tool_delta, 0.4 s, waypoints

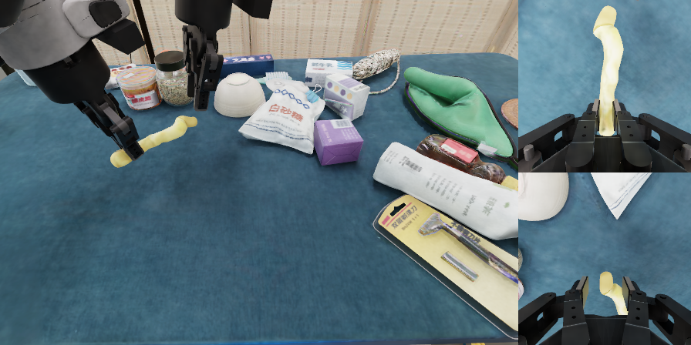R -107 233 409, -23 97 -11, 40 -1 -91, 40. L -203 265 319, 12 98 13, 74 0 -68, 14. Camera 344, -2 72 70, 100 3 0

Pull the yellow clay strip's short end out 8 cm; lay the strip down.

R498500500499500498499 L507501495500500500486
